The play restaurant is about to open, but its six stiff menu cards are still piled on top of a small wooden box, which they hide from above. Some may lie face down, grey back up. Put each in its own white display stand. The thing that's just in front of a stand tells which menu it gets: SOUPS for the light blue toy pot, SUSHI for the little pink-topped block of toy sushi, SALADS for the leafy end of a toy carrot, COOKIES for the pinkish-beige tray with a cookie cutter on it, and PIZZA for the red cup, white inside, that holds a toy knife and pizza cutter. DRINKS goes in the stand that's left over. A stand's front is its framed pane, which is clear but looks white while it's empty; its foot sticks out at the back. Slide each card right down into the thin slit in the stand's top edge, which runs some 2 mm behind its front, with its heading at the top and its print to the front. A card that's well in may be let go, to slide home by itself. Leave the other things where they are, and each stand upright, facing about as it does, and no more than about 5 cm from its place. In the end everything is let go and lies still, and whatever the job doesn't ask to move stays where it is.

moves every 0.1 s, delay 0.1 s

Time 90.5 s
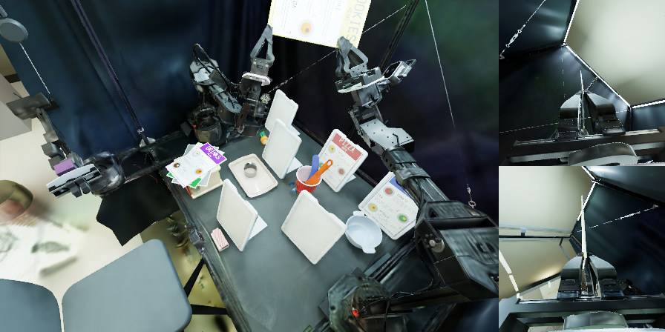C550 R553544384459425552501557582002 L513539387517418555500444417001

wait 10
L500500500500500500540
L500501499500499500540
L500500501500499500534
L500500500500500500515
hold
hold
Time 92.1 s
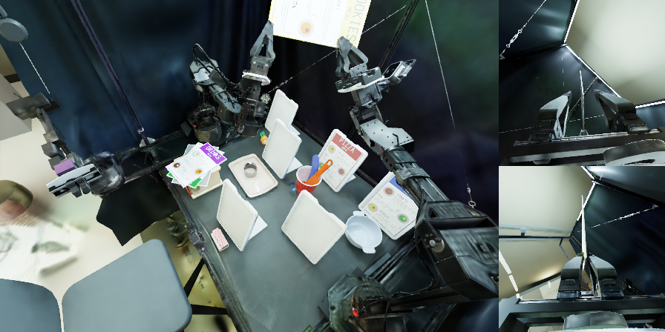C550 R553544384459425552501557582002 L513538387516418555500444417045

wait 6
L498501498500500502500
L493504494501502506500
L485507488502505511500
L475512482504509517500
L465517479507511522500
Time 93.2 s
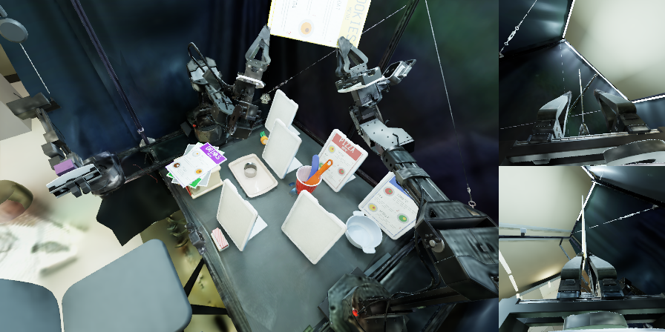C550 R553544384459425552501557582002 L510540385526419553502445416045

L458524477510513526500
L452531479515514529500
L446538481520516530500
L442545488524516528500
L440552495528516526500
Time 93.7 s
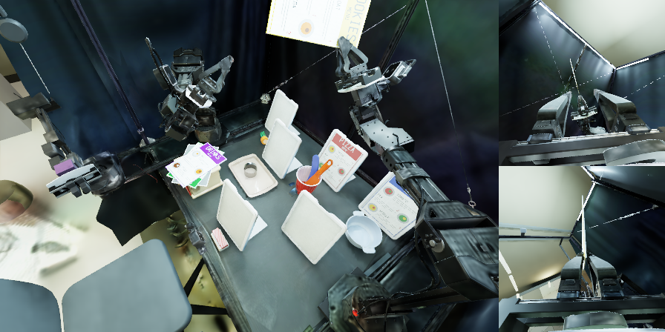C550 R553544384459425552501557582002 L490552376566431528503465406045

L441557503532516523500
L445560510534516519500
L450561516535515515500
L458560521535514510500
L465557523533513506500
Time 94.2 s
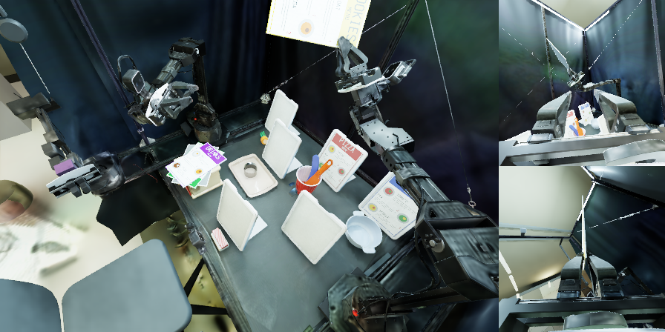C550 R553544384459425552501557582002 L465576379587454479483512402045

L473552523529512503500
L480543520525510500500
L487534516519507498500
L492523510512504498500
L496513504506502498500
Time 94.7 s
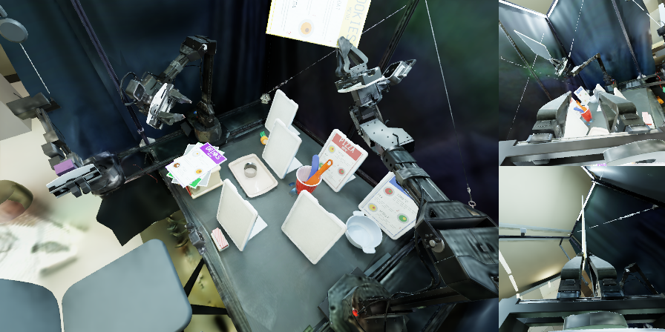C550 R553544384459425552501557582002 L455595388583473450466546418045

L497506500503500498500
L497504499502500497500
L497503498501500497500
L497503498
L497502498
L498502498
